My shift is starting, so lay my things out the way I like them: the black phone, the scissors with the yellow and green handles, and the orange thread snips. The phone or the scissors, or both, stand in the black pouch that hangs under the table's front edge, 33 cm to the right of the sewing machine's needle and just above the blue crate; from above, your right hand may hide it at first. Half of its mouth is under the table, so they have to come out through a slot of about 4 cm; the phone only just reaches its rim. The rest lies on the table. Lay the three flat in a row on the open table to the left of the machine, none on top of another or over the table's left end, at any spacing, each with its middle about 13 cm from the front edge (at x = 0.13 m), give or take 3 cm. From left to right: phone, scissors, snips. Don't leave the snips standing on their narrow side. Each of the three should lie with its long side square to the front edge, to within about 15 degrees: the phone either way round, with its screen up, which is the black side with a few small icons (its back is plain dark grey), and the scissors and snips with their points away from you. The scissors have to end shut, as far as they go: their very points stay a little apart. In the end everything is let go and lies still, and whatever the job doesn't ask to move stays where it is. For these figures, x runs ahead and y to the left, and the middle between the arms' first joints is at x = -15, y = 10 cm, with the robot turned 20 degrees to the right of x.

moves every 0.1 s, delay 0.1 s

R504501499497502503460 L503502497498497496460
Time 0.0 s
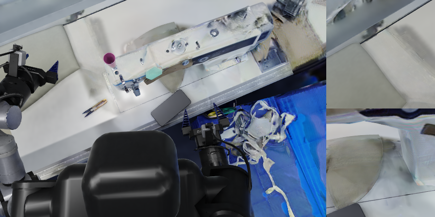C582 R525775287480526595598498521104e547713168 L390750325518560578597500478103e384735214

R508502498493504506460 L505505495495494493460
R513502496490505509460 L507507492493491490460
R516502496489506511460 L510507491492490488469
R517503496488506512470 L511508491492490487481
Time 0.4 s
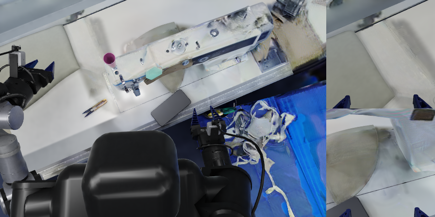C582 R529777286483536592598513513043e550710167 L393753322518565574598484490047e387736215

R516503496488507512485 L510507491492489487493
R516502496488507511500 L509508491492488487500
R516502496488507511500 L510508491492489487500
R517502497488506511500 L510508490492489488500
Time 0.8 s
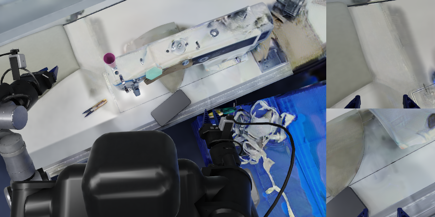C582 R536779284484549586595532499028e558707168 L397757317519570568593465509040e391738216

R516503497488507511500 L509507490492488488500
R516503497489507511500 L510507491491488488500e498499498
R515504497489508511500 L509508491491488488500e494497497
R516505497488508510500 L510510489491488489500
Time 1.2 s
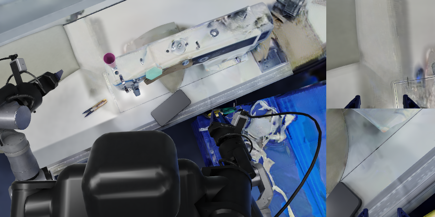C582 R542781282484561577587546482028e566704172 L401760314520575563582452531040e393739217

R515505498488508510500 L511510489491487489500
R516505499489509509500 L511509490491487490500e497499496
R516507498489510509500 L511509491491488490500e491496495
R515508498488510509500 L510511489491488491500
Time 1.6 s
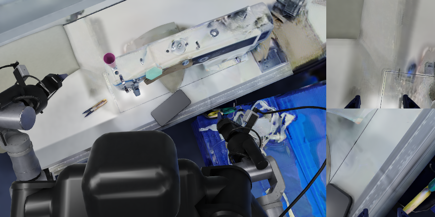C582 R548784280484572568575554462028e572703176 L405764310521580557566446552040e393739216

R516509498488510508500 L510512489491487490500
R515509499488511508500 L510512490491486490500e498499496
R515510498488512507500 L509512491491486491500e492497495
R514510499489512507500 L509513490490487492500
